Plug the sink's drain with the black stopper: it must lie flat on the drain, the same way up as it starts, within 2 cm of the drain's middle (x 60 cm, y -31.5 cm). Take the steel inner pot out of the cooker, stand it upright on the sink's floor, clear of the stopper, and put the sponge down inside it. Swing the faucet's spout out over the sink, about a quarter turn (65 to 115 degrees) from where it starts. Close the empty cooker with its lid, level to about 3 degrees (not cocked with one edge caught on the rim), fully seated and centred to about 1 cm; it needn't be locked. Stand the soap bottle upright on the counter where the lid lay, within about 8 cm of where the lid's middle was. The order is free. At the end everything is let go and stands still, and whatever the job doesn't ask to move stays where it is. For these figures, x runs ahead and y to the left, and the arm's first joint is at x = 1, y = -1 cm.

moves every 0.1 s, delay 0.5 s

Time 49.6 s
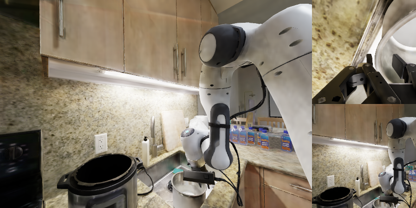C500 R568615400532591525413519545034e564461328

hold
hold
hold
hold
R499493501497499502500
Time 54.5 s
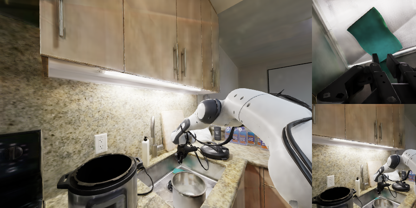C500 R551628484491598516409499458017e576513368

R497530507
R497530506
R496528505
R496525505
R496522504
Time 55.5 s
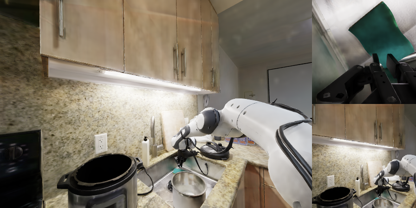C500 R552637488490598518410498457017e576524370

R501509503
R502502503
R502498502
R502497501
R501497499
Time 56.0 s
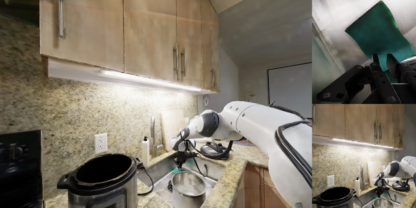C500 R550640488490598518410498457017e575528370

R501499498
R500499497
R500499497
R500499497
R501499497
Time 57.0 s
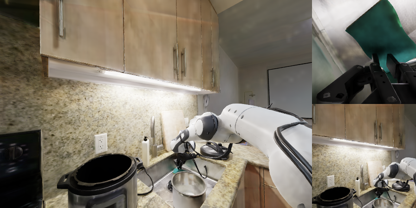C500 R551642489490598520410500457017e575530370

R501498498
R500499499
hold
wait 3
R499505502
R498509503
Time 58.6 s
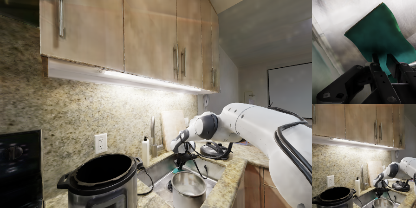C500 R551643487491598518410500457017e575530370

R498509502
R498509495500500500500
R498509487499500500500
R498508479498500499500
R499508472496500499500
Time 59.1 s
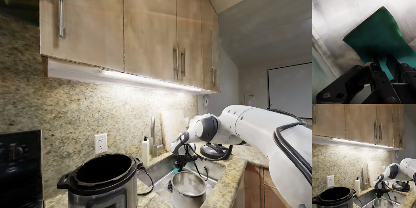C500 R551646487491598518409500457017e574532370

R499508466495500498500
R500508462494500498500
R501509460494500498500
R502509460493499498500
R502509459493499498500
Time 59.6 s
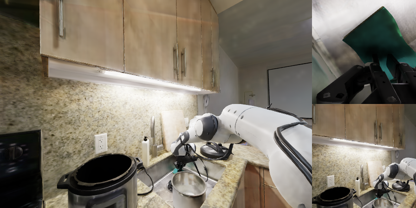C500 R551646486491598520409500458017e575530370

R502510461494499498500
R501510462495500498500
R501510470495500498500
R500510477496500499500
R500501485497499499500
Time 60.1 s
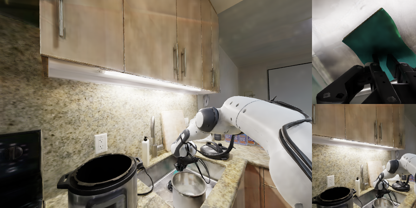C500 R550646478493598516409500458017e575521369

R499493490
R499490493497495498540
R499488495497491498540
R499491497495485497540
R499495496493480496540
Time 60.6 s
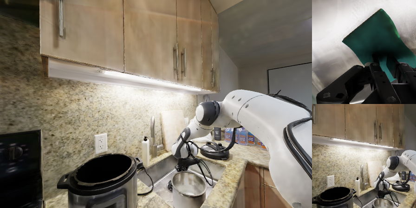C500 R551646469494599513409500458017e575514368

R498498498493477496540
R497499501493475496536
R497500504493475496528
R497501506493475496519
R497503508493475497511
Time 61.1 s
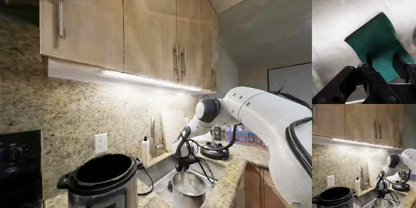C500 R552643467496599510413502451039e575511367

R497506509493475497500
R496508509493476497500
R496510509494478497500
R495509510495482498500
R495509510496485499500
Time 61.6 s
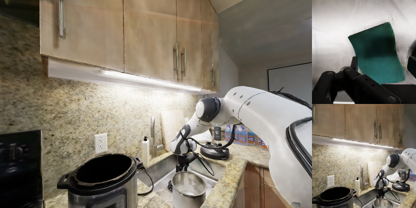C500 R553642464502600502430503428078e574511367

R495507510497489500500
R495506509497493501500
R495506509498496501500
R495505508498497501500
R494505508498497501500
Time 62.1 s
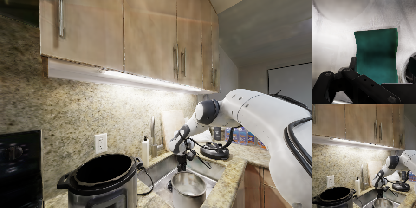C500 R554642464508600497450501413079e574513368

R494505508498497501500
R494504511
R496499515
R498493517503500501500
R500489516503500501500
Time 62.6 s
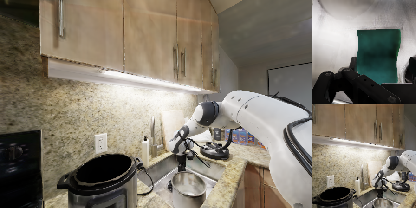C500 R554643464509599496455500411079e573515368

R500489511
R500492505
R500497500
R500500497
R500500497
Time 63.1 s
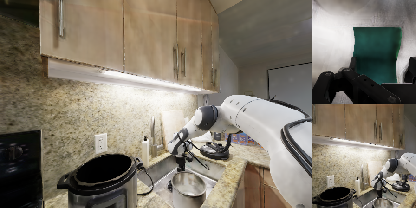C500 R552646464509599494458498409079e573520369

R500500497
R500500497
R500500497
R500500497
R500500497
R500500498
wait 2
R500498500
R500498500
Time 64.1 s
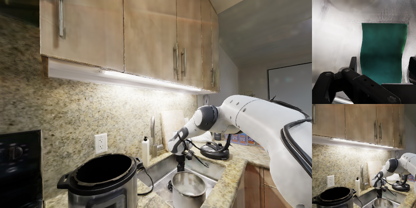C500 R552644466509600495458499409079e573520369

R499501499
R499505499
R499505500
R499507501501501501500
R498509502
R499509502
R498511503
R498513504
R498513505
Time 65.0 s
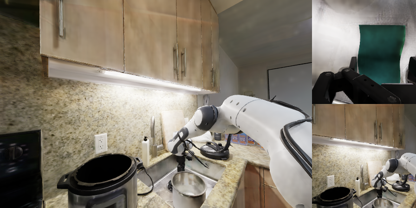C500 R552645465508599494457498410079e573520369

R498511506
R498509507
R498508508
R498507508
R498507508502501500460
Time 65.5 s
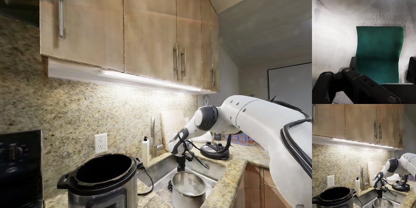C500 R552646464508599493457498410079e573520369

R499506507502501500460
R499505507501501500460
R499503505501501499460
R499502504501501499460
R499502501500501499460
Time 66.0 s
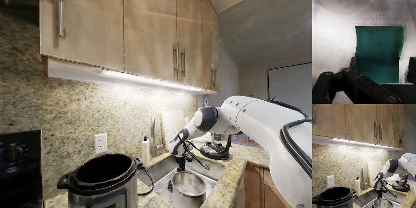C500 R552647464508600494457498410078e573521369

R500501500500501499460
hold
hold
hold
R501500498
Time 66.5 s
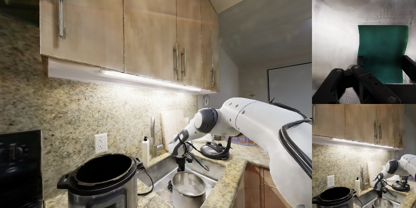C500 R552648466507600495457499410060e573523369

R501500498
R501500498
R501500498
R501501498
R501501498
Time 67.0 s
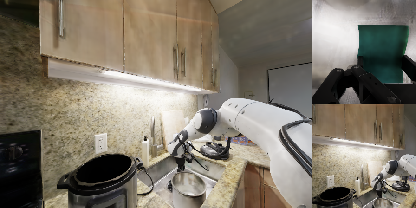C500 R552649466508600495456499410060e572523369

R501501498
R501500498
R501500498
R501500498
R501500498
R501500498
R501500498
hold
R500490497
R500479496
R500462493
R499446490
R499427483
R498415475
R499431474
R499430467
R499429462
R498427451500505502490
R498441458500505502490
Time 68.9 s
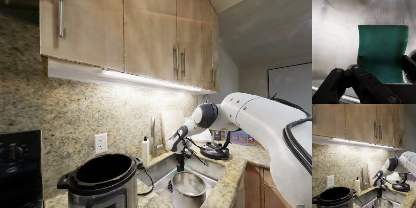C500 R551638466509600496456500410060e572515368

R498441451501509501490
R498452447501513501490
R497459443502517502490
R497467448502516502490
R497473449504518502490
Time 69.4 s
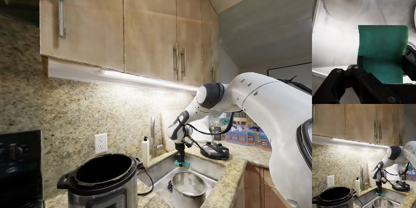C500 R551616459509599495454499411060e574494361

R497478449505521502490
R497482461505516502490
R497483459506517502490
R496483458506520502490
R496485454506519502490
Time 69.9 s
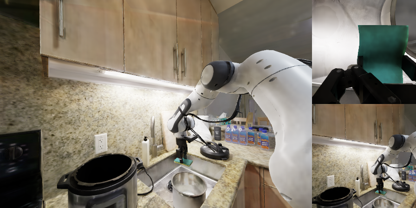C500 R550604443508599491438497421060e574478350

R496486452506516501490
R496489454506511501490
R496493456506507501490
R496502462506503501490
R497510466506501501490
